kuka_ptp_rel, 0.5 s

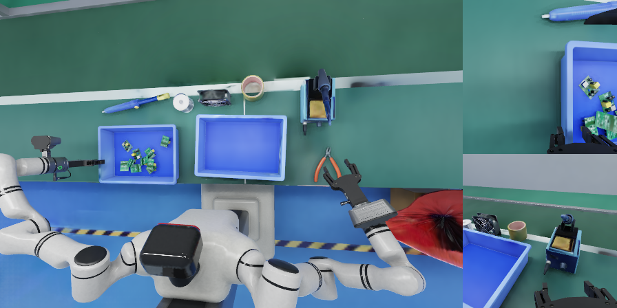R joints -18 102 -20 -99 -93 -109 119, 230 -427 181, 75 29 -60, 36 -93 0, 62. L joints -17 -58 92 46 96 95 -149, 244 518 89, 1 -19 -98, -1 -98 19, 35. Camera 294 -203 933, -2 16 -99, -1 -99 -16

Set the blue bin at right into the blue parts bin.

L: PTP_REL {A1 0.43, A2 -3.30, A3 1.10, A4 -0.31, A5 1.49, A6 -3.29, A7 0.10}
L: GRIP(35.6)
